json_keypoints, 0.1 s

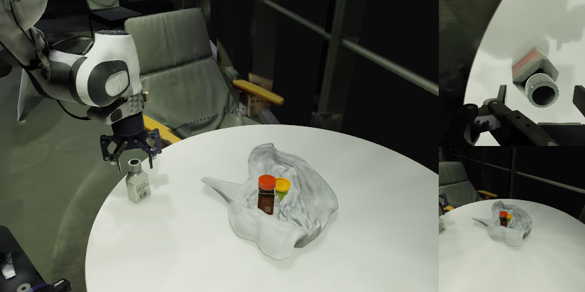R 494 328 100, 1 -2 -100, 87 -49 1, 73. Camera 134 -377 648, 58 62 -53, 73 -68 0
{"arm": {"points": [493.7, 329.7, 220.3, 453.7, 350.3, 99.7, 535.1, 304.9, 100.9]}}

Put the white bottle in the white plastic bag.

{"arm": {"points": [497.0, 333.4, 219.2, 474.0, 346.0, 99.1, 520.1, 319.3, 99.3]}}
